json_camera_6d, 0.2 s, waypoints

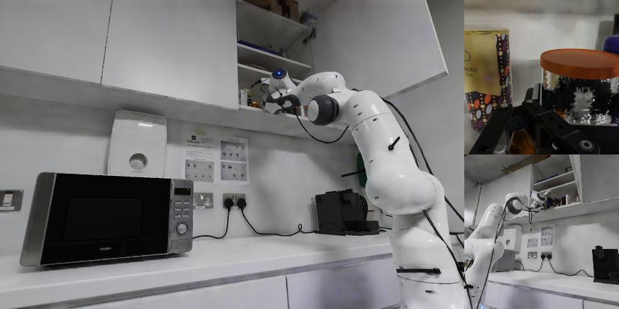R 256 -297 1404, 9 25 96, 100 -5 -8, 75. Camera 131, -2 -97 25
{"arm": {"position": [0.256, -0.297, 1.404], "rotation": [-0.028, -0.966, 0.256, 0.995, -0.052, -0.084], "gripper": 0.075}}

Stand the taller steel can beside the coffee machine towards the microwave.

{"arm": {"position": [0.256, -0.298, 1.403], "rotation": [-0.026, -0.965, 0.263, 0.995, -0.050, -0.085], "gripper": 0.035}}
